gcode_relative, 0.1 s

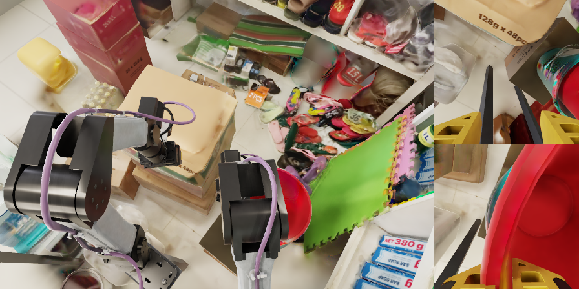R 298 76 -168, 14 2 -99, 37 -93 4, 5. L 235 279 -27, 16 -2 -99, 63 -77 12, 42. Camera 89 -9 702, 34 25 -91, 59 -81 0

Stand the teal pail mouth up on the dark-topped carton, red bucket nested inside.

T1 G91 G1 X-0.2 Y-0.2 Z-2.6 A0.0 B0.0 C0.0 S0.0
T2 G91 G1 X0.0 Y0.0 Z0.0 A0.0 B0.0 C0.0 S41.7
